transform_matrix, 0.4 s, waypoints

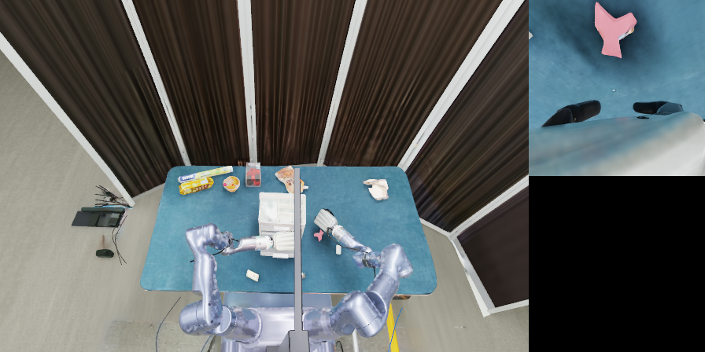R 486 -249 67, 33 -26 -91, 60 80 -1, 37, tips -3 93 115, -15 124 138, -22 85 85, -38 77 76, -54 79 68. L 336 -57 134, 14 -26 -96, -4 -97 25, 11, tips -7 95 105, 9 110 137, 19 82 84, 31 76 70, 49 80 63. Camera -117 45 1411, 54 1 -84, 0 -100 -1
right matrix: -0.725 0.603 0.331 0.486 0.545 0.797 -0.259 -0.249 -0.420 -0.008 -0.907 0.067; gripper: 0.037; thumb: -0.003 0.093 0.115; index: -0.015 0.124 0.138; middle: -0.022 0.085 0.085; ring: -0.038 0.077 0.076; little: -0.054 0.079 0.068
left matrix: 0.989 -0.040 0.141 0.336 -0.003 -0.967 -0.256 -0.057 0.147 0.252 -0.956 0.134; gripper: 0.011; thumb: -0.007 0.095 0.105; index: 0.009 0.110 0.137; middle: 0.019 0.082 0.084; ring: 0.031 0.076 0.070; little: 0.049 0.080 0.063

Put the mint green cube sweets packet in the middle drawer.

right matrix: -0.724 0.605 0.330 0.486 0.547 0.796 -0.260 -0.249 -0.420 -0.008 -0.907 0.067; gripper: 0.043
left matrix: 0.987 -0.128 0.099 0.334 -0.097 -0.957 -0.274 -0.055 0.130 0.261 -0.957 0.103; gripper: 0.035; thumb: -0.007 0.095 0.106; index: 0.009 0.112 0.138
